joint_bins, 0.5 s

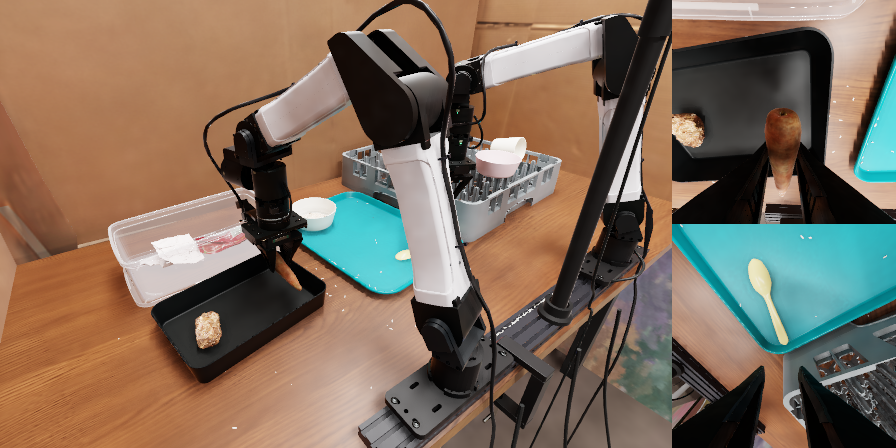R joints 36 107 89 -74 -2 -28, 279 -45 132, -3 2 -100, 90 -44 -3, 32. L joints 16 109 79 -60 -1 13, 334 351 78, -1 1 -100, 3 -100 -1, 27. Camera -173 564 475, 72 -49 -50, -57 -82 -1

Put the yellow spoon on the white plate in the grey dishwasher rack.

138 141 129 137 129 107 90 128 128 128 128 127 128 0
